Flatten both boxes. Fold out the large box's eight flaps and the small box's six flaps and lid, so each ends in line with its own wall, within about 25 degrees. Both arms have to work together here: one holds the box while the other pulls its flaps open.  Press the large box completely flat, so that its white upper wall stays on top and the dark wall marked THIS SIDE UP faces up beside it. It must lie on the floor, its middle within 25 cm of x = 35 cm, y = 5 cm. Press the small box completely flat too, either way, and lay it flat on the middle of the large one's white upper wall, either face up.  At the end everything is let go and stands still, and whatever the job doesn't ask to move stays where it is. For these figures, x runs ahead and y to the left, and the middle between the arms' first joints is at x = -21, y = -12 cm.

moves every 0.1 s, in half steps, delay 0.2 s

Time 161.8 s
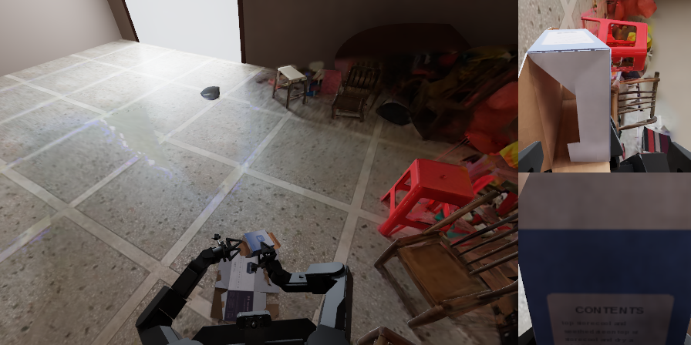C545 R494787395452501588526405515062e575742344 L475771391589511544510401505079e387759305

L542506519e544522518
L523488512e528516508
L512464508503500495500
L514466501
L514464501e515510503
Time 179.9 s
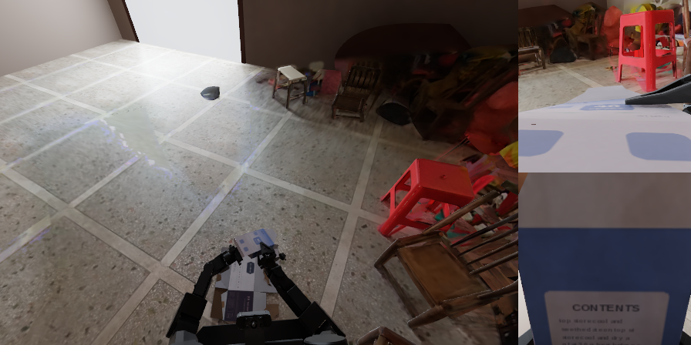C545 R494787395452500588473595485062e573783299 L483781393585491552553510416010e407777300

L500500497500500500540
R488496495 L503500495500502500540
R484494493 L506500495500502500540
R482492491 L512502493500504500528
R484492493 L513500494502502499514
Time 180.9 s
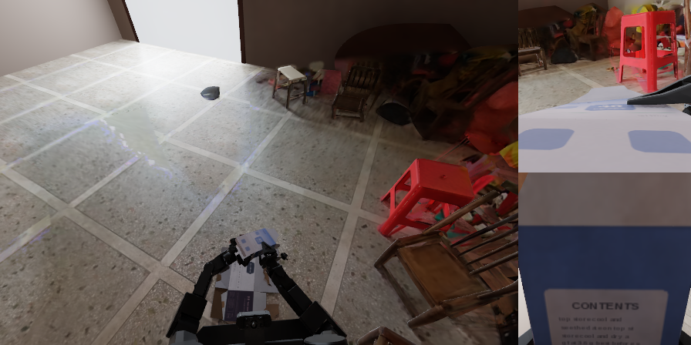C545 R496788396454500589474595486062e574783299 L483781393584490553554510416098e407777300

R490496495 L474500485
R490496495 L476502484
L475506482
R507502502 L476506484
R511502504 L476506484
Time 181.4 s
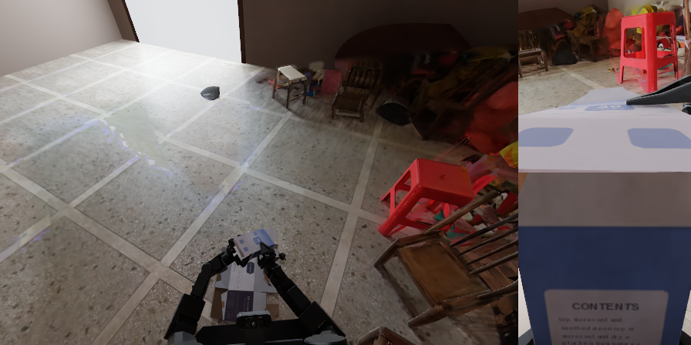C545 R493787395452500588473595485062e573783300 L480780391584490553554511416098e405777298

R512506505 L476508484
R514506507 L480502488
R512508505 L481498490
R512508505 L485498492
R510506505 L485500492
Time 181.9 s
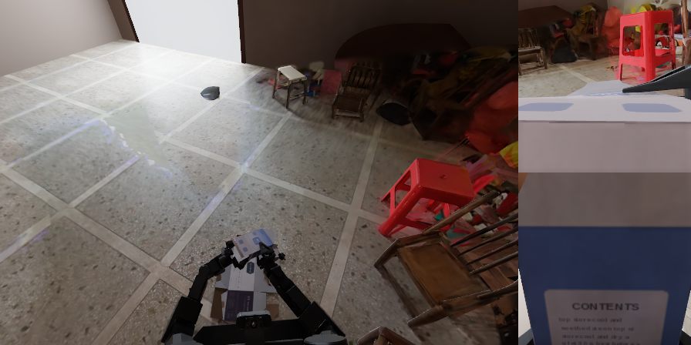C545 R493786394451499587473595486062e573783300 L477781389584491553553510416099e403777296

R505502503 L485502492
R505504503 L484500493
R504504502 L484500493
R503504500 L486500493
L489500493
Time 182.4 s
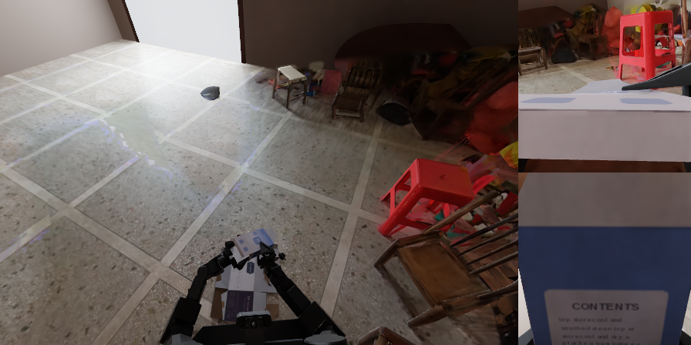C545 R494787395452500588473595486062e573783300 L476781388585491553553510416099e402777295

L489500493
L489500493
L492502496
L496500498
hold
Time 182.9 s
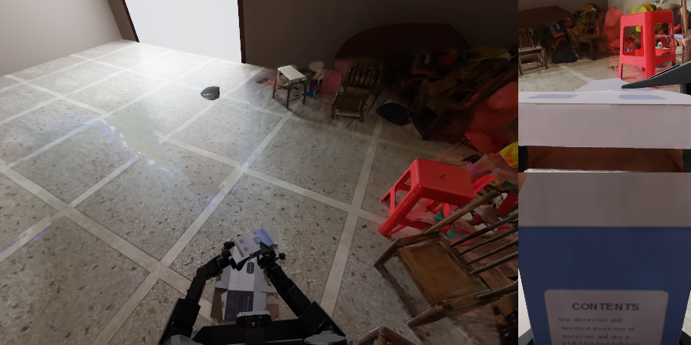C545 R494787395452500588473595486062e573783300 L475781388584491553554510416099e402777294

hold
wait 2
L474502485500500500460
L449504470500500500460
Re481516477 L431512461498500501460
Re471522469 L457508476498500501460
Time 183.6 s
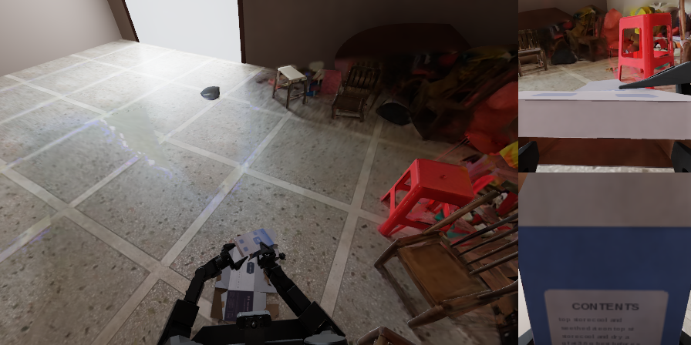C545 R494787395452500588473595486062e573784299 L470781385585490553553510416064e399777292

R497500497498502507490 L462506483497496503460
R482502491 L454502479494496502469
R492500496e466520472 L436514470491494505489
R494498500e458524465 L423522486482486510500
R502498499497504505490 L432524497474482509500e464480467
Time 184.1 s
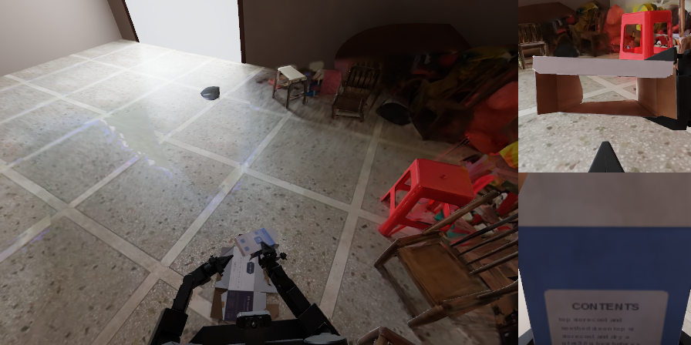C545 R494787396451500587475596486062e570786296 L456784378583494555556506417000e390774283

R500510497494490487490 L445520507474482509500
R502518499492482472490e507498502 L452524509473482512500
R508518504493480467490e512494508 L459522511474482509500
R510506512494484474490 L461522509474482509500
R509502514495482470490 L458520515472482510500
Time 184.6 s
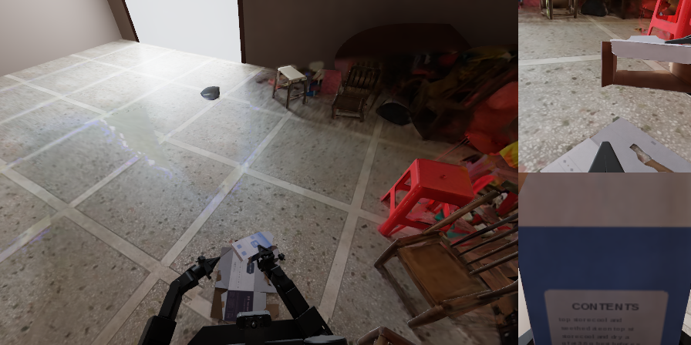C545 R491794392443514581488596474062e569787295 L441790380571517568570491429000e383770276

R508510509494478465490 L462518514472482508500
R504514505494478468490e513482534 L469518516474482509500
R504514507494480468490e506482535 L476520515474482509500
R501514507491482471490 L489518517475482508500
R505514509491480468490 L501518520475482508500
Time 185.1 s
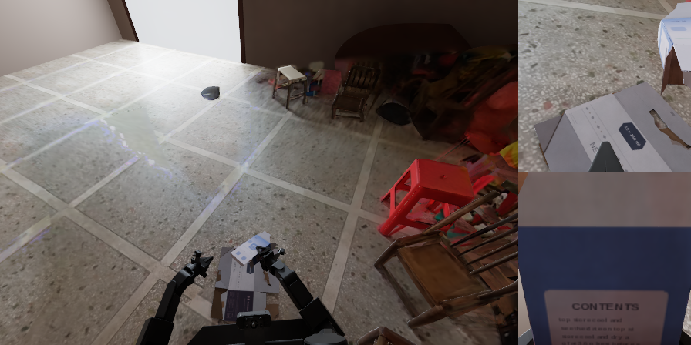C545 R491799392436536568518593467062e573781304 L430798382555543571583480448000e383770275

R509518511493480467490 L522516523477484507500
R509522511491480468490 L537512529478486505500e532516544
R511528509489482468490 L553520529477486507500
R513526512490482467490 L562526527475486508500
R510526512490482467490 L577528526475486505500
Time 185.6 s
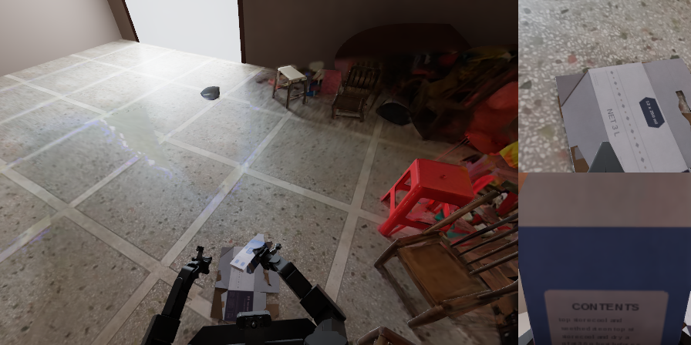C545 R489805391436558550547581466062e575773316 L430807386537566565593477471000e389773281

R510526515490484467490 L580530529477486507500
R512516514493492480490 L553514523487492503500
R509516514493492480490 L546524521483490504500
R504528507490484472490 L540540519472482510500
R502514514496490480490 L548524523484492503500
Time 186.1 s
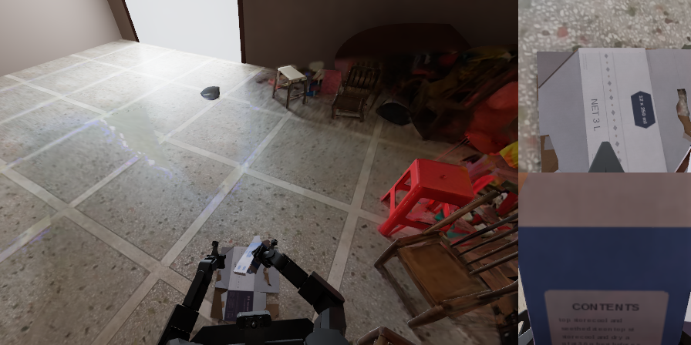C545 R489811390444575536569566470062e573765328 L442814389524580555597478489000e401778291

R497512518496492480490 L540504516
R488526505489484475490 L497504505
R481534511487482469490 L487504506
R481534518490482469490 L491504508
R478550521490482469490 L495500507
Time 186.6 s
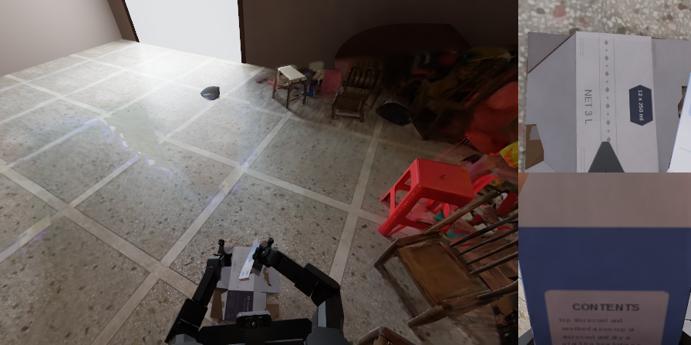C545 R490819390458588522585547477062e566757336 L449817391522584550597478493000e407779296

R480564520489484468490 L498496507
R484544516492494478490 L501496504
R487534516495496481490
R486534517493492482490
R484536519495494481490
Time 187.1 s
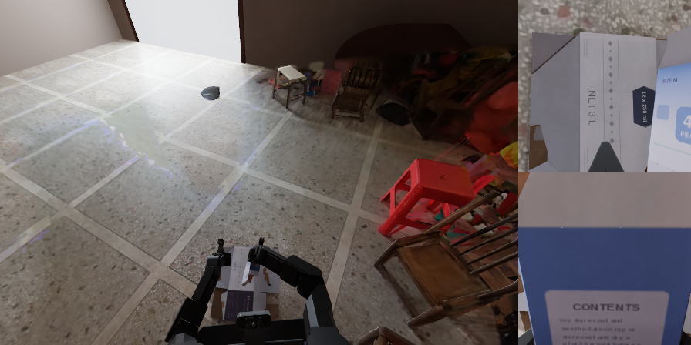C545 R486832393474596510595527488062e549751345 L449817392522584550597479494000e407779297

R482526513494496484490
R491512508495500488490
R499510508499502493490
R495510507
R492512499
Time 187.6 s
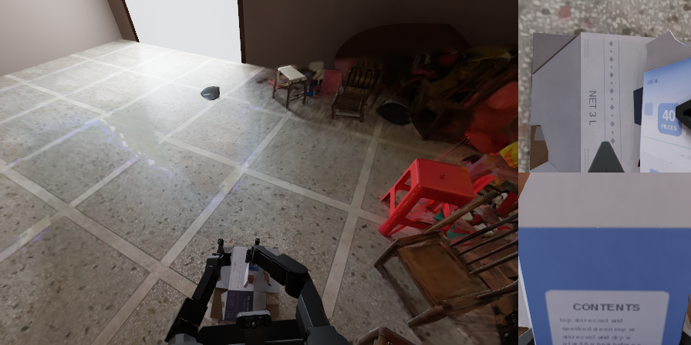C545 R485840395482598507598518493062e536750346 L449817392522584550598479494000e407779297

R485506492
R484508490
R485512492
R485514489
R488516486
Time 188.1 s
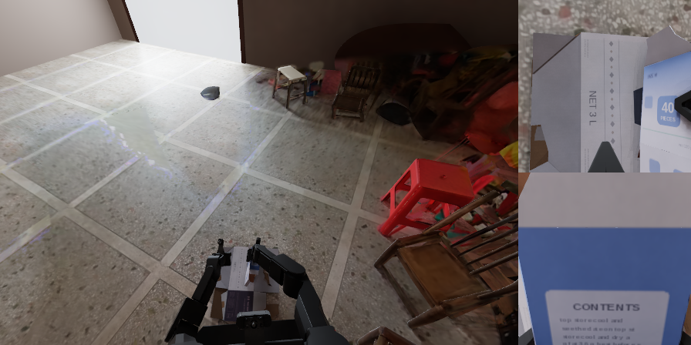C545 R485842397482598508598518493062e534749345 L449817392522584550598479494000e407779297

R489514483
R490512482495502497490
R486508480493500498490
R483508480493500498490
R485506482
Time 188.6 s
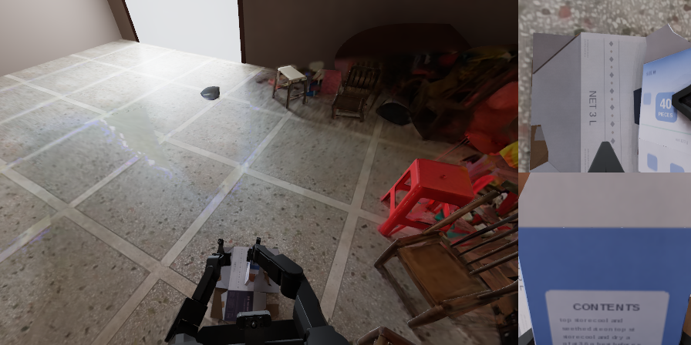C545 R486843398483598509598518492062e531750345 L449817392521584550598479494000e407779297

R483506480
R486504483
R491502492
R496498498
R497498500
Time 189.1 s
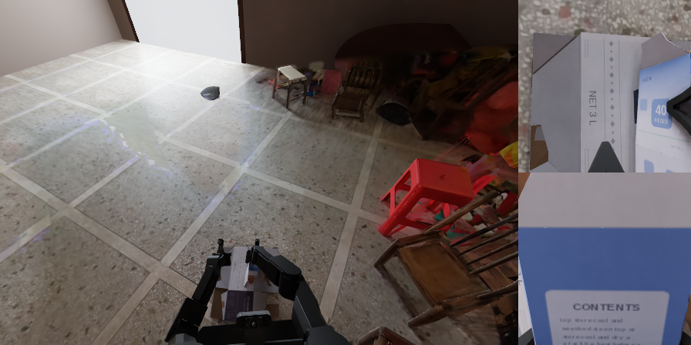C545 R484844396484598507598517492062e530750344 L449817392521584550598479494000e407779297

hold
hold
R497500500500500500535
R496500501500500500535
R493498501500500500525
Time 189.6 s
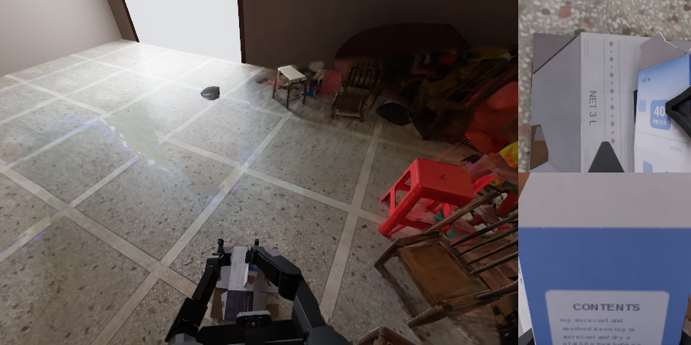C545 R484844396483598506598517492071e529750344 L449817392521584550598479494000e407779297

R494496502500500500506
R497466503
R500436503
R494422505504496505500
R514414514507498505500
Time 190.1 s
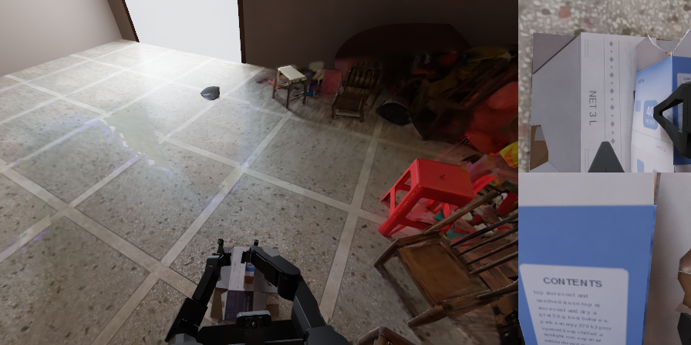C545 R481840392485599503598515491095e532749345 L449817392521584550598479494000e407779297

R525416505505498503500
R529418497
R518440500503496503500
R531452500507496505500
R558460498507500502500
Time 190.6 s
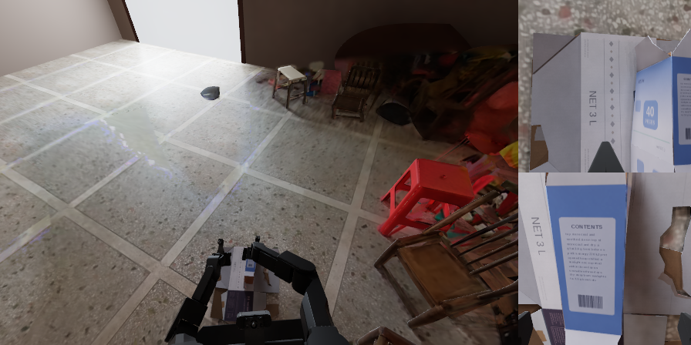C545 R485824391484599506598516492095e548746347 L449817392521584550598479494000e407779297

R583464496507502499500
R557476499
R547482497505498503500 L523506502
R559486495507498502500 L548512504
R590490498510500499500 L574516503
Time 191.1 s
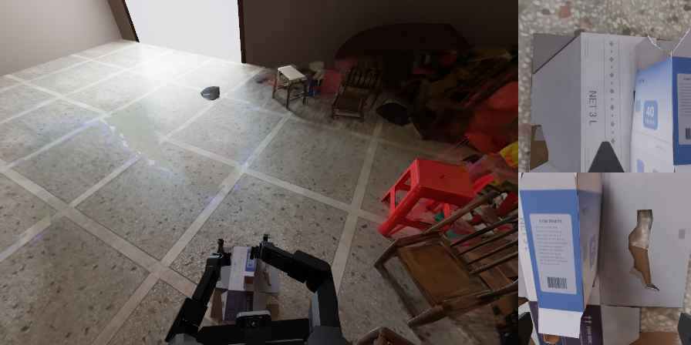C545 R496818390484598511598517493095e562744346 L448817392520584550598480495000e408779297

R576500496 L561510501
R565502487504500499500 L550512500
R562498487506498500500 L548514504
R583496487507500499500 L565518503
R576500496505504496500 L560512499
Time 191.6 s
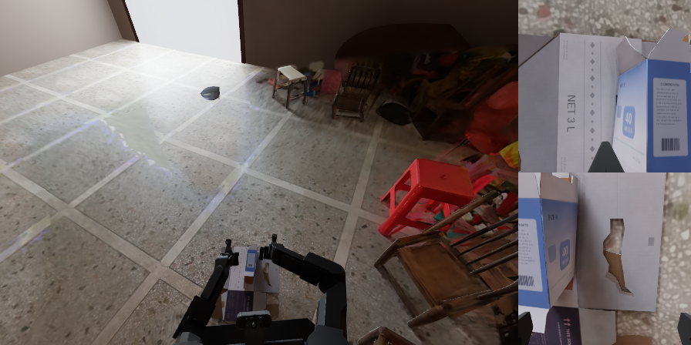C545 R510816389483597517598518495095e575743343 L460820393520584550598480495000e416781300

R566500491504502499500 L550516500
R563496491507498502500 L547520503
R579498485504500499500 L555524500
R579502491505504496500 L556518498
R539498493 L541516499
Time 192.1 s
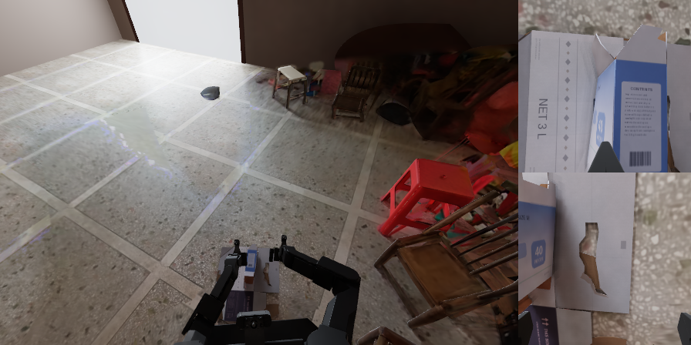C545 R527815388484596522598518495095e587741337 L473824394521584550598479494000e424782303

R511498491e512490498 L530518501
R507500496e506490500 L531516500
R513500494 L533514499e514494514
R514496501 L526510499e509494514
R514496501 L520508499
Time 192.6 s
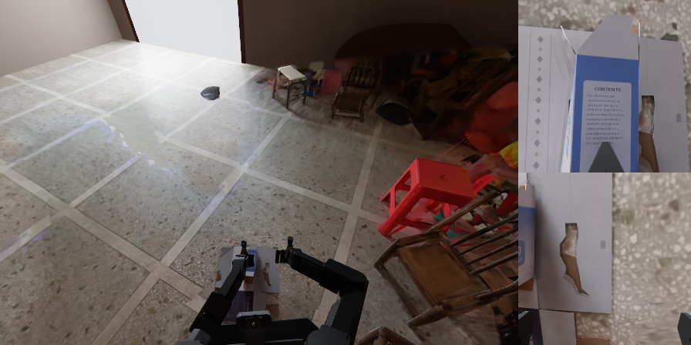C545 R530816387484596523598518495095e592740335 L480828395521584550598479495000e430782305

R513496502 L519508497
R508496504 L524508498
R503496503 L526506499
L519504497
L513502497
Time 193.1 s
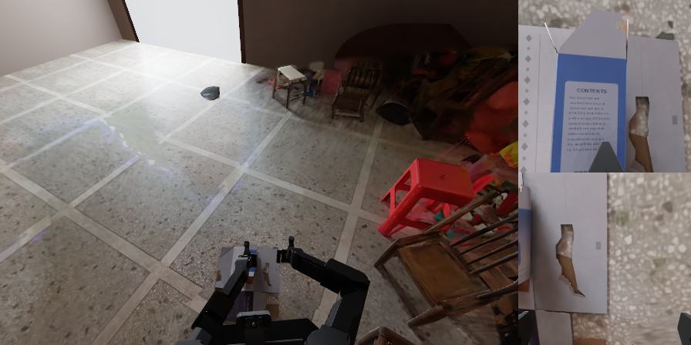C545 R532816388485596524598517495095e593739335 L484830395521584550598479494000e432781307

L509502498
L509502498
L509500498
L509498498
L509498498
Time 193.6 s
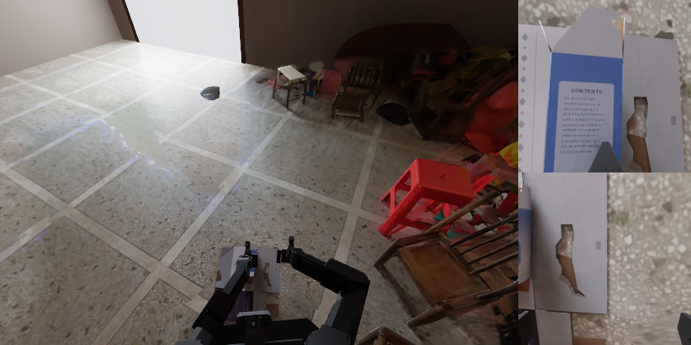C545 R532816387485596524598517495095e593739335 L484830395521584550598479494000e433781307

L504498499
L503500500
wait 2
L503518500
L503538500
L500544494
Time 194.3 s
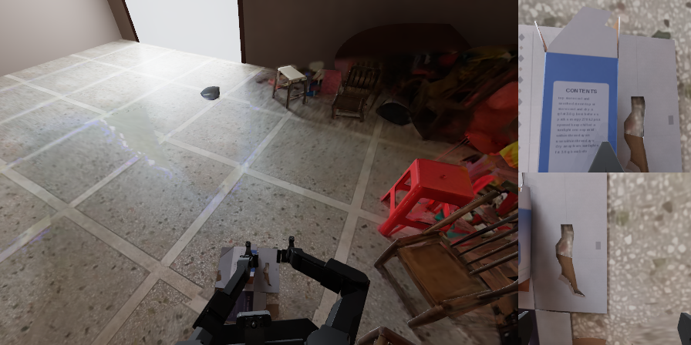C545 R532816387485596524598517495095e593739335 L485830395521583551598479493000e434781307

L497540490
L479522494
L462518493
L432522494e452496496
L405528499497496503500e435494494
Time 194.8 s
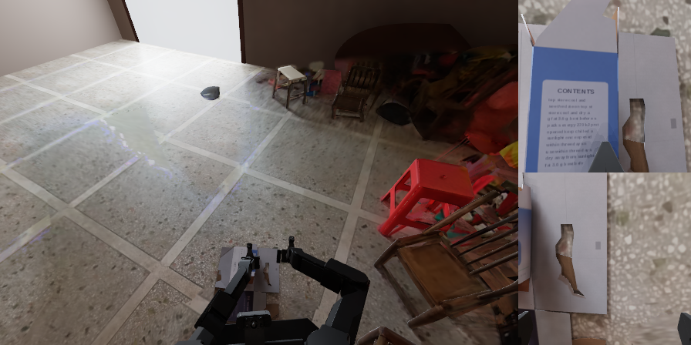C545 R532816387485596523598517495095e593739335 L487835395524583551597478491000e433781307

L417526497498498510500
L431536493497496505500
L445540494
L451536492
L434554490494496505500
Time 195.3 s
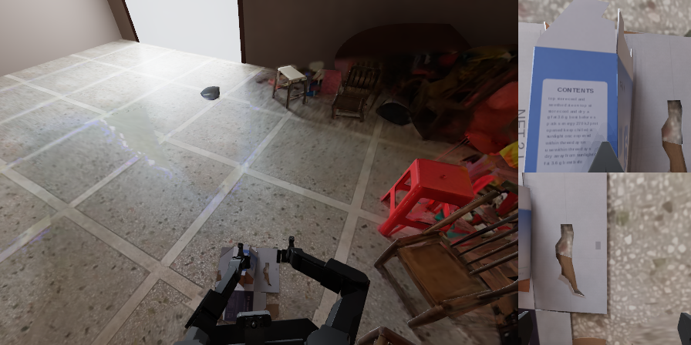C545 R532816387485596523598517495095e593739335 L474838397524582552597478491000e425780307

L437560493
L445550491493496504500
L444552495494494505500
L454550505
L460542499
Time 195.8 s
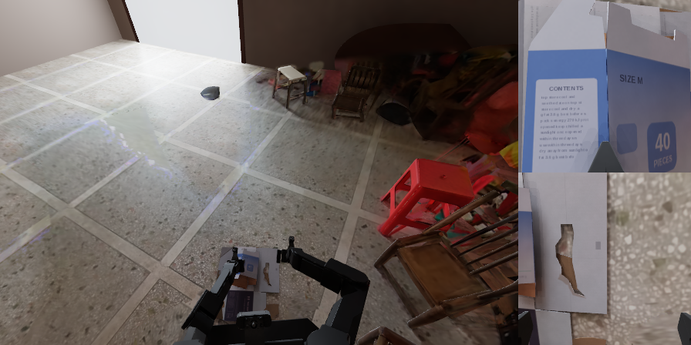C545 R532816387485596523598517495095e593739335 L464849396522583551597479491000e422779307

L469544495496496501500
L482540500
L479540497496496501500
L479538494496496501500
L486534493
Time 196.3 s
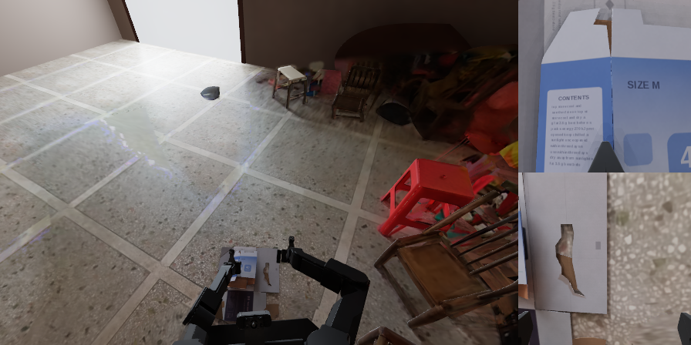C545 R532816387485596523598517495095e593739335 L458858397522583551598480492000e424777311

L488530492
L489524493
L491522489
L495526481494498502500
L496526477
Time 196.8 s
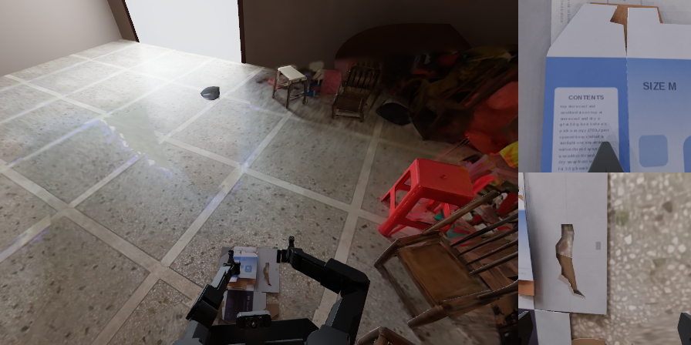C545 R532816387485596523598517495095e593739335 L458861398522583552597479492000e426775315

L497530474
L497528474494498500500
L495528473493498501500
L494528471493498501500
L497528471493500501500
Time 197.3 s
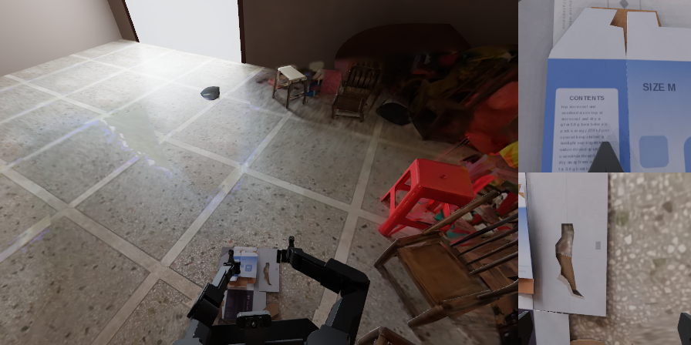C545 R532816387485596523598517495095e593739335 L458861399522582553597479493000e427774316

L495528473493500501500
L494528471491498502500
L494528471491498502500
L495526470493498501500
L495528470493500501500
L495528470493500501500
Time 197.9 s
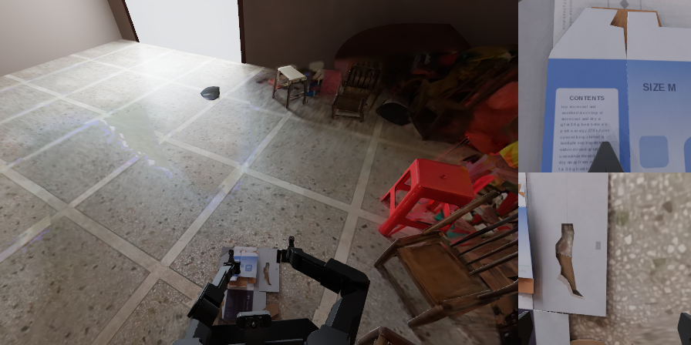C545 R532816387485596523598517495095e593739335 L458861399522582553598479493000e426774315

L493528470493498501500
L493528470493498501500
L495528470493500501500
L500500500500500500500
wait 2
L500504494
L498474479495514504500
L495444463494528508500
L483448452504534507500
L478470446503534510500
L488486437501534510500
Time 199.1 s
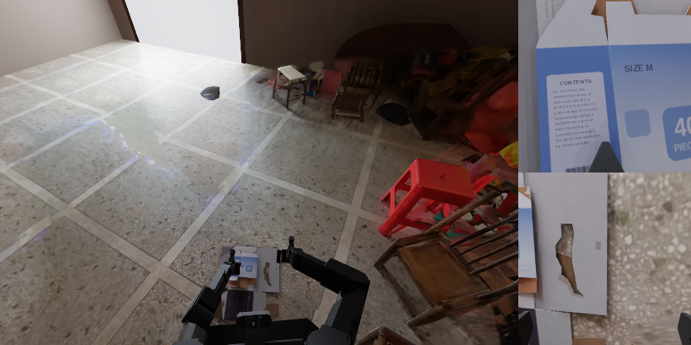C545 R532816387485596523598517495095e593739335 L456855393525586545596483480000e419776309

L493494436499532508500
L491500452498520507500
L487512466500514506500
L494520471500514503500
L489528468498510504500
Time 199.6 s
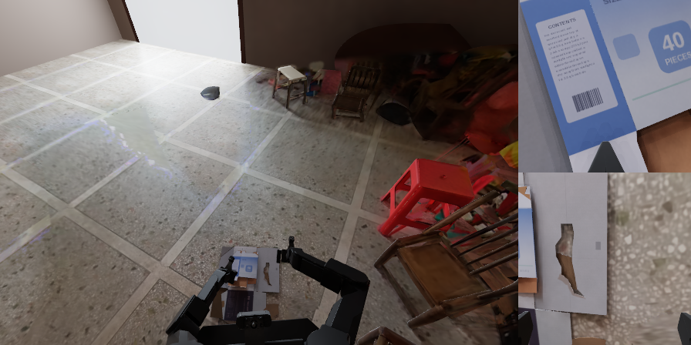C545 R532816387485596523598517495095e593739335 L454854381528588538591488459000e408777302

L481530469497508505500
L478528471497504505500
L478528480497500505500
L486528483
L487528485
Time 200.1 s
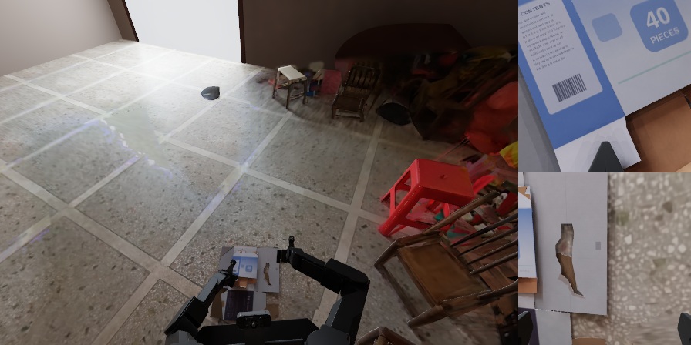C545 R532816387485596523598517495095e593739335 L455857378530588537588489453000e407777301

L490524488
L497522490
L499524490
L498518491
L496512493
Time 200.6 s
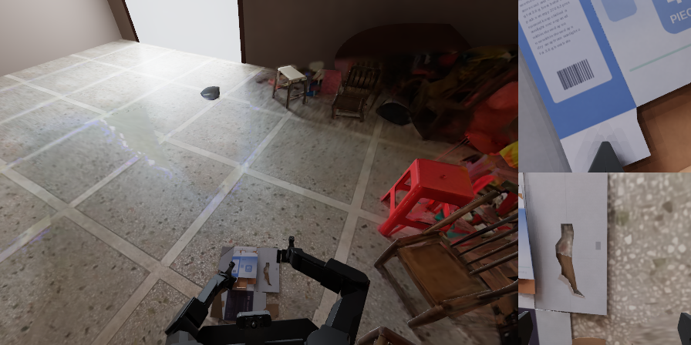C545 R532816387485596523598517495095e593739335 L453862376529588536588490454000e408777301

L495510491
L495510491
L496510493
L496510493
L496510493
L496510493
L496508493
L496508493
L498508494
L496506495
L496508495
L496506495
L496506493
L496506493
L496506495
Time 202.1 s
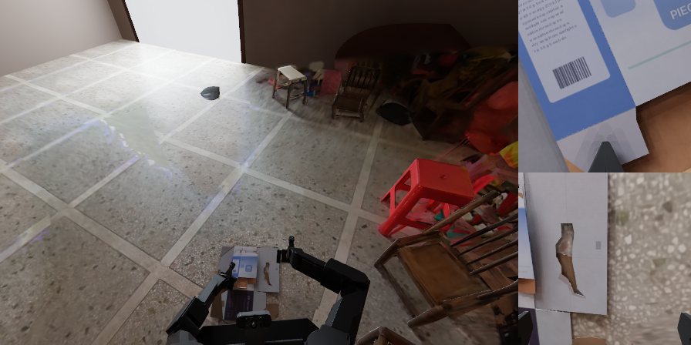C545 R532816387485596523598517495095e593739335 L454862377530588536588490453000e408777301

L496506495
L496464493
L495422494
L487390498506502495500
L472382508509502495500
L447396505509502495500
L431412498506502495500
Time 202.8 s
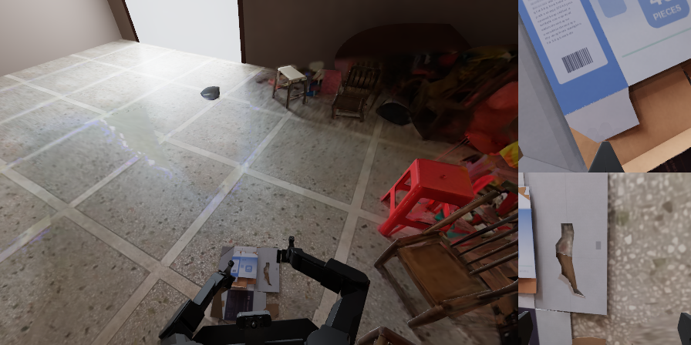C545 R532816387485596523598517495095e593739335 L449848374527591533588491454000e400775296

L414426488
L412428488
L416426490
L416426490e430444470
L414426491e434440472
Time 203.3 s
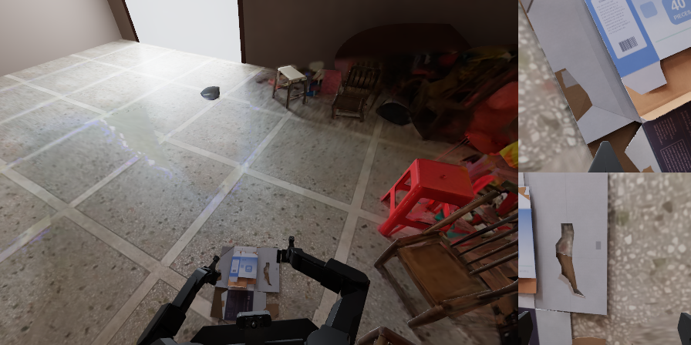C545 R532816387485596523598517495095e593739335 L430831373528590533588489454000e384766289

L413424493
L453446500
L487468506507500499500
L511482504
L515484503
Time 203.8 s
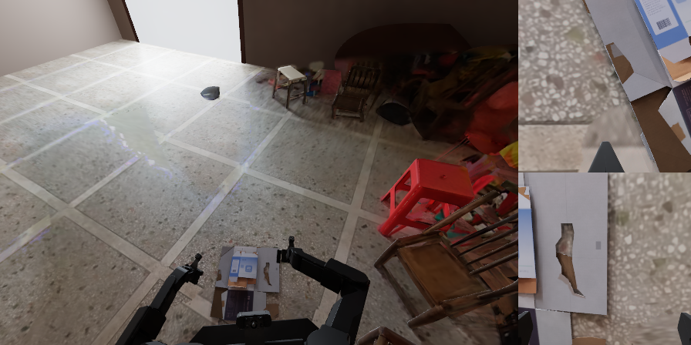C545 R532816387485596523598517495095e593739335 L412821370527590534589491455000e373756284

L514484504
L513484502
L508488501
L504492502
hold
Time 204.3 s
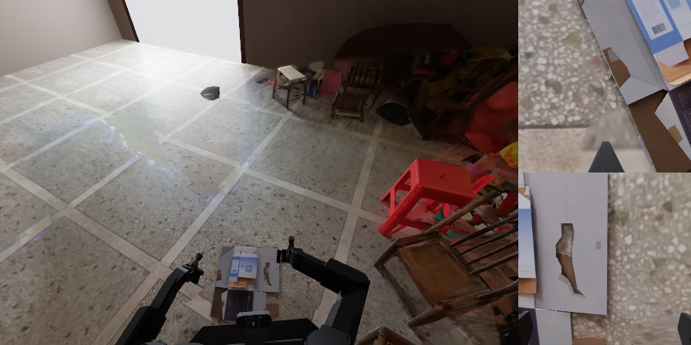C545 R532816387485596523598517495095e593739335 L414819370528589535588490453000e373756284

hold
hold
L499500498500500500540
L499500498500500500540
L500500500498500501540
L500502500498500501540
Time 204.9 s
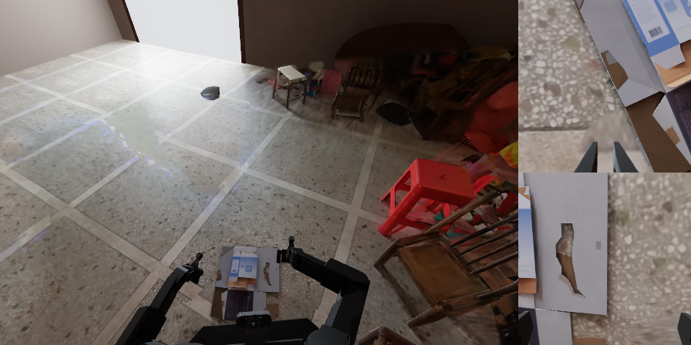C545 R532816387485596523598517495095e593739335 L415819371529589535588490453030e373756284

L500500500500500500540
L500500500500500500537
L500500500500500500521
L500500500500500500508
hold
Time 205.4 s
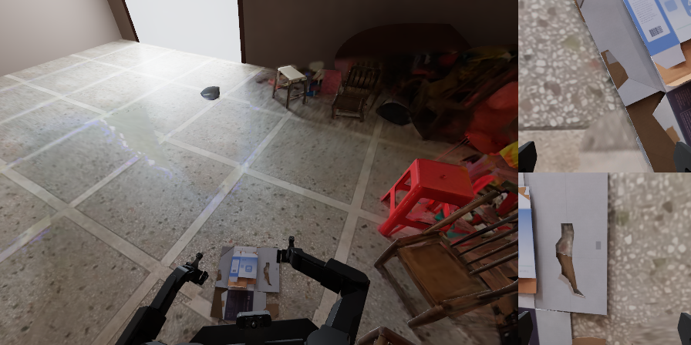C545 R532816387485596523598517495095e593739335 L415819371528589535588490454094e373756284

hold
hold
hold
hold
hold
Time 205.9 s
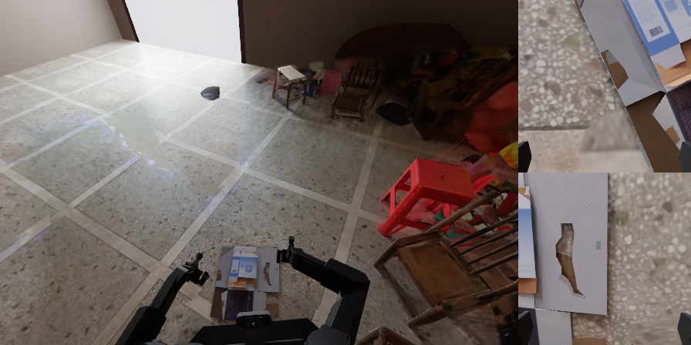C545 R532816387485596523598517495095e593739335 L415819371528589535588490454094e373756284

hold
hold
hold
hold
hold
